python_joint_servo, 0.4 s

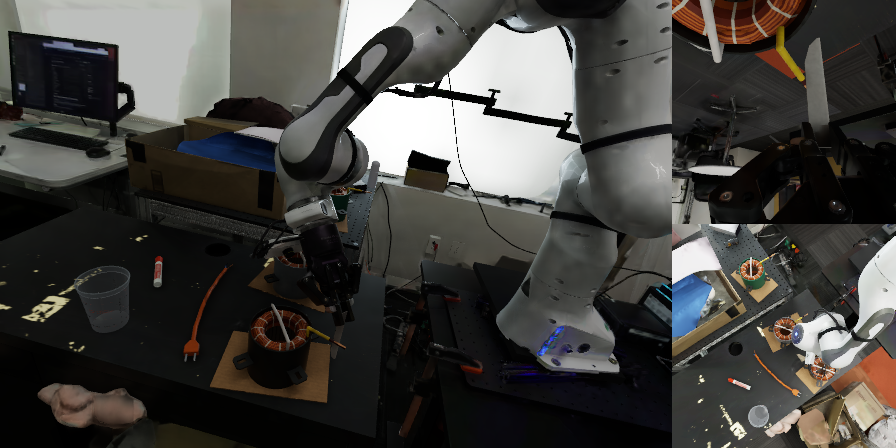R joints -6 24 6 -127 32 114 -159, 393 122 171, -48 51 -71, -72 -70 -2, 19. Camera 406 577 572, 6 -90 -44, -98 -14 16
arm.servo_j([-0.100, 0.428, 0.106, -2.219, 0.555, 1.986, -2.772])
arm.gripper.move(0.019)

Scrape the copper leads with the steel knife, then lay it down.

arm.servo_j([-0.168, 0.399, 0.191, -2.287, 0.528, 2.024, -2.741])
arm.gripper.move(0.000)
